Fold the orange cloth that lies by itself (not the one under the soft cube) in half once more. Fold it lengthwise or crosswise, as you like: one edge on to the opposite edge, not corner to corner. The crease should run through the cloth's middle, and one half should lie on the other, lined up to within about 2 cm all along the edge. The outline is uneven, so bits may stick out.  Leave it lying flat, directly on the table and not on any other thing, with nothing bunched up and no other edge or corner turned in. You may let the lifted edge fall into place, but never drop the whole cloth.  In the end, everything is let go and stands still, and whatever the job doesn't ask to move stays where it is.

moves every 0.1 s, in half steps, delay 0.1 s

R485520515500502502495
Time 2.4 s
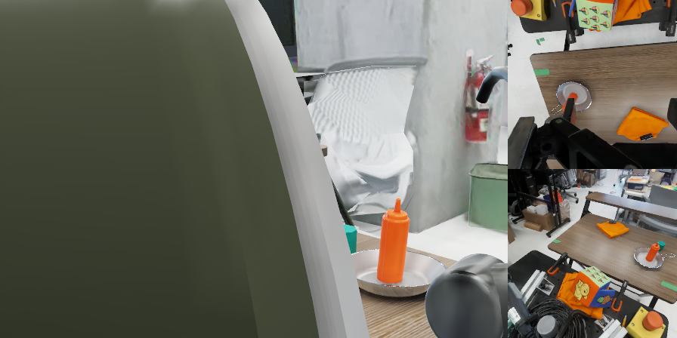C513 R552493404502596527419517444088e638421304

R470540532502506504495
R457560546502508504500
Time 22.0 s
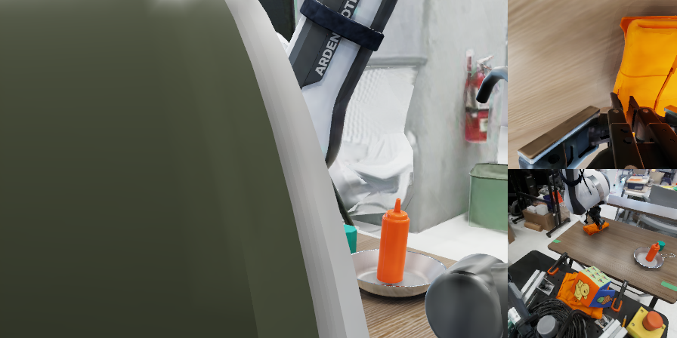C513 R473585449492592537403501476010e556447391

R507502490
R506500492
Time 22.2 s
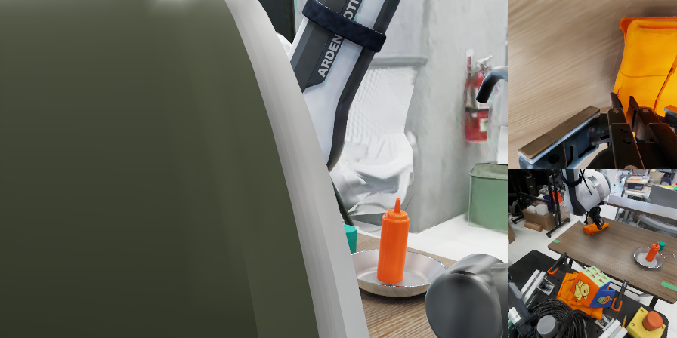C513 R473585448491593537403500476010e556447391

R504498492
R504498494
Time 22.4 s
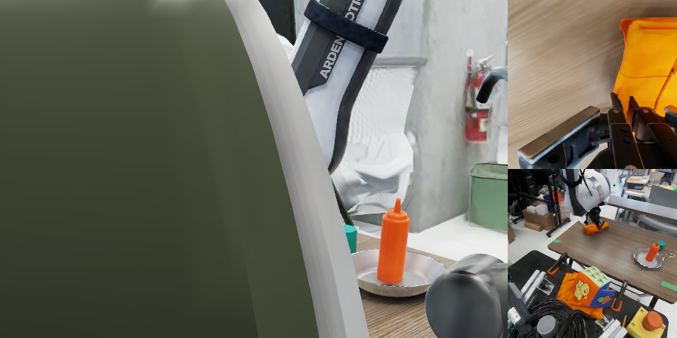C513 R473585448491593537403500476010e556447391

R504498496
R504496496
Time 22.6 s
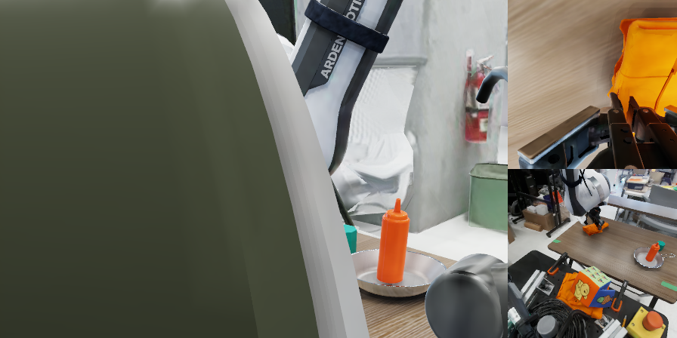C513 R473585448491593536403500476010e556447391

R502496498
hold
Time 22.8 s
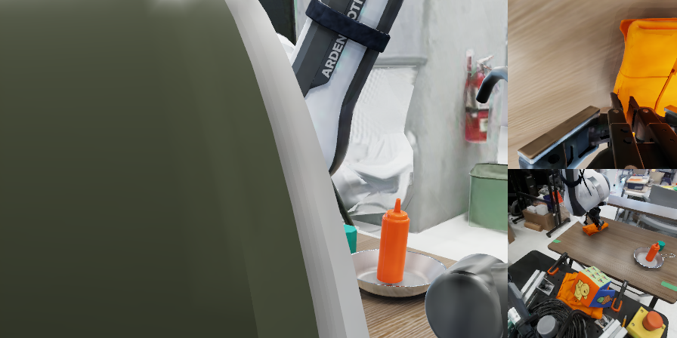C513 R474585447491593536403500476010e556447391

R500496502
R500496504
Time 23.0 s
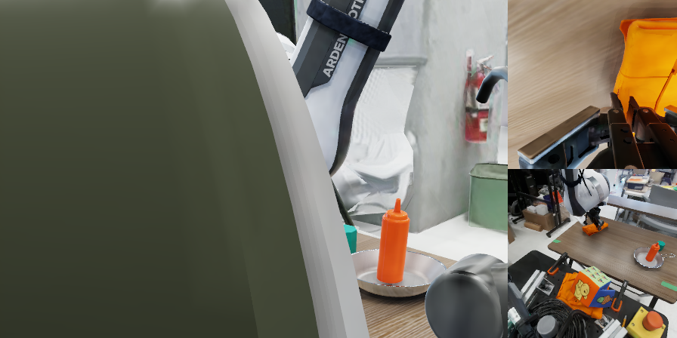C513 R474585447491593536403500476010e556446390

R500496504
R498498504
R498498504
R498498504
R498498504
R498498504
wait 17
R500502498498500500514
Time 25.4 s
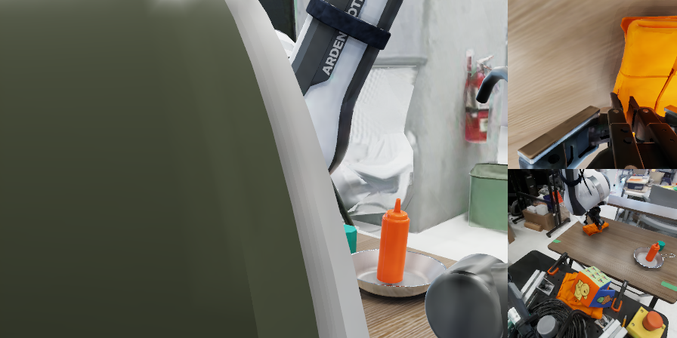C513 R474585448491593537403500476010e556446390

R500502498498500500513
R500502498498500500513
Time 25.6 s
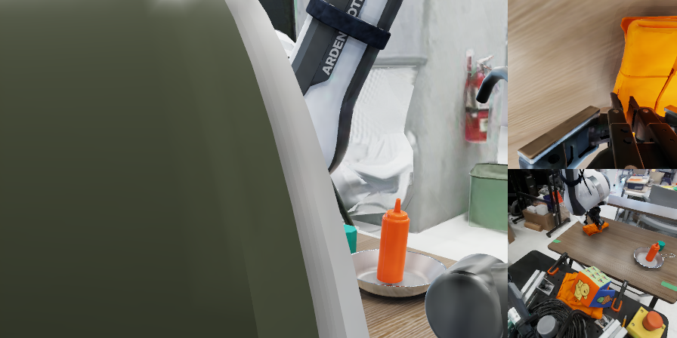C513 R474585448491593537403500476014e556446390

R500502498500500500505
hold
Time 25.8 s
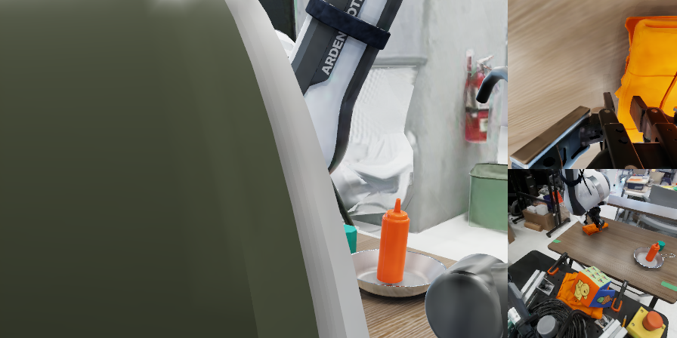C513 R474585448491593537403500476023e556446390

hold
hold
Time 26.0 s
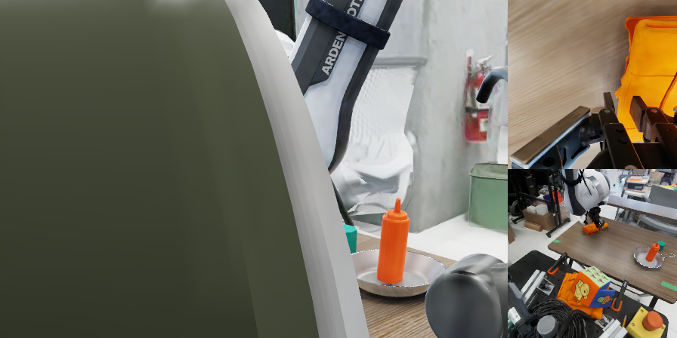C513 R474585447491593537403500476023e556446390

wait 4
R502482496500500500506
R504464492500500500506
R509424480500500500516
